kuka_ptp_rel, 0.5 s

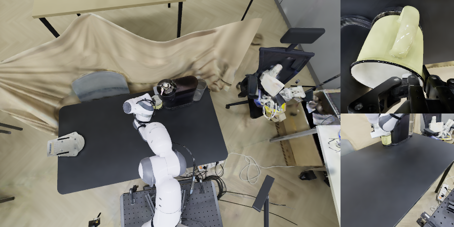R joints -13 58 25 -75 -76 137 79, 827 -3 102, 44 -40 -80, 49 86 -16, 11. Camera 312 -68 1258, 31 -5 -95, -15 -99 0

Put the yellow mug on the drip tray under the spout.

PTP_REL {A1 0.07, A2 -0.11, A3 0.02, A4 -0.07, A5 -0.37, A6 -0.26, A7 0.58}
GRIP(39.5)
